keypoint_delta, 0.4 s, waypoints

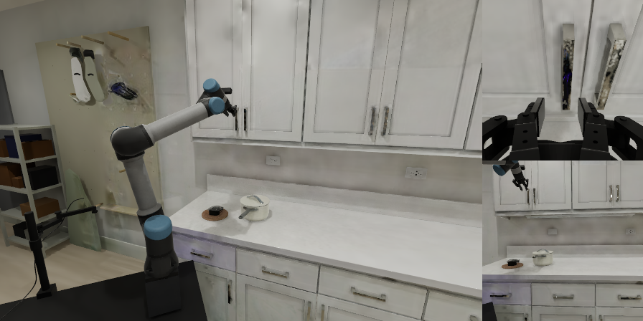R -67 30 1396, 30 50 81, 94 0 -34, 34. Camera 724, 0 22 97, 100 0 0

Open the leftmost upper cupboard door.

R525545568496500502505500499
